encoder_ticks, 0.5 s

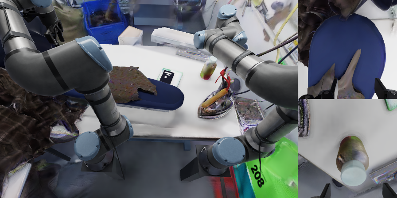R joints -75 -98 -102 -64 77 -117, 584 -344 214, 15 -18 -97, 75 66 0, 79. L joints -54 -100 -78 -99 95 -55, 498 524 340, -14 0 -99, 99 0 -14, 59. Camera -187 40 953, 51 1 -86, 3 -100 1
1197,933,885,1323,2929,717,79,1429,914,1165,918,3126,1419,59

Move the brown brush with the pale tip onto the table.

1223,958,957,1220,2926,743,80,1429,914,1165,918,3126,1419,60
